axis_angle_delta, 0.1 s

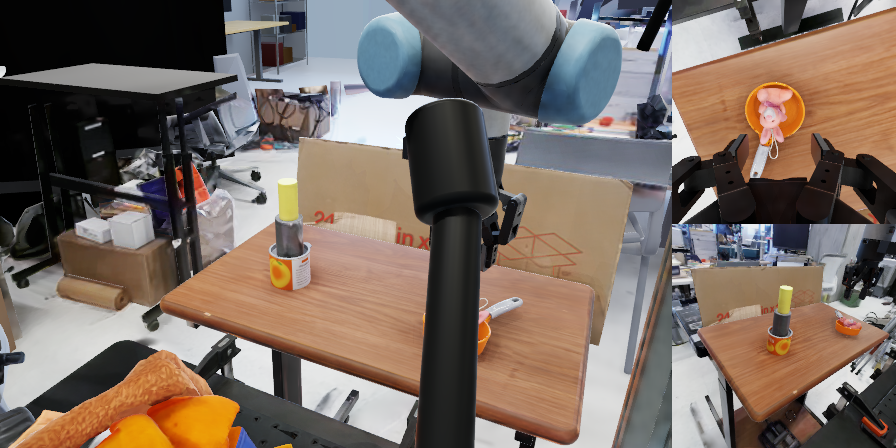R 605 -105 134, 0 0 -100, 21 98 0, 58. Camera 3 -262 446, 79 45 -42, 49 -87 0

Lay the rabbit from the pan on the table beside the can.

position: -0.1 -0.9 -0.4; rotation: 0.03 0.01 1.00 2.0; gripper: 5.8
